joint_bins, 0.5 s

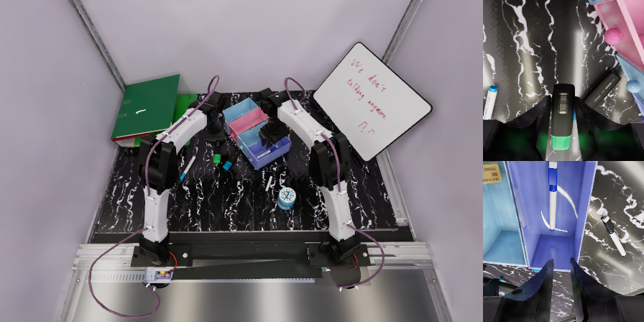R joints 28 127 119 -76 5 82, 388 -79 112, 14 -3 -99, -80 -59 -10, 18. L joints -24 123 105 -52 -7 -24, 433 121 79, 37 -2 -93, 2 -100 3, 25. Camera -193 -18 955, 52 4 -85, 0 -100 -4

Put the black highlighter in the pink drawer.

139 99 75 151 134 107 52 124 151 182 132 151 172 0
